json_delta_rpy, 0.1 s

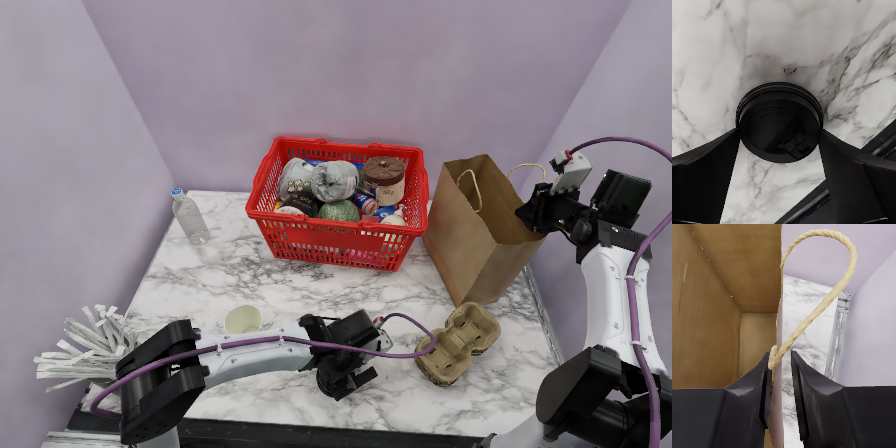R 474 -421 299, 89 22 -40, 26 -96 5, 20. L 188 -20 29, 16 -28 -95, -87 -50 0, 77. Camera -42 -24 833, 64 3 -76, 5 -100 1

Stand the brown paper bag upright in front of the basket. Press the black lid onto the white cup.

{"right": {"position": {"x": -0.7, "y": -0.7, "z": 0.8}, "rotation": {"roll": -0.1, "pitch": 0.0, "yaw": 0.0}}, "left": {"grip": 0.86}}
